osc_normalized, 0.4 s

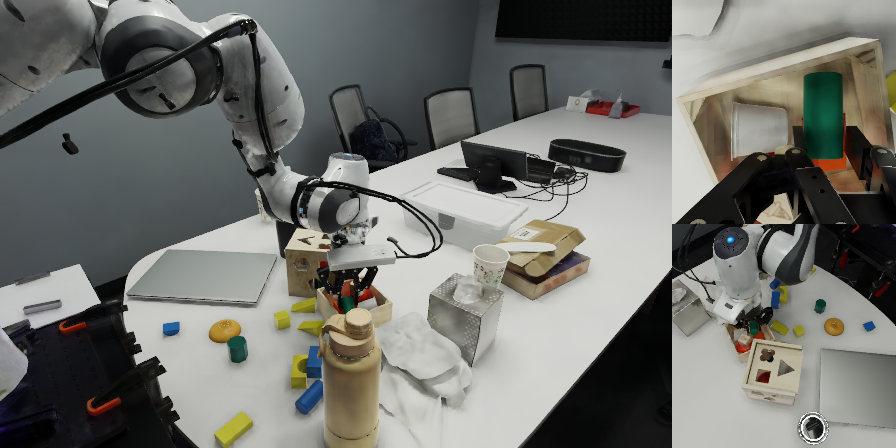R 644 -57 60, -1 0 -100, -88 47 1, 35. Camera 126 -650 646, 57 69 -44, 77 -64 -1

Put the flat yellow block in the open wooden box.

[-0.014, -0.002, 0.130, 0.000, 0.000, 0.000, 0.01]
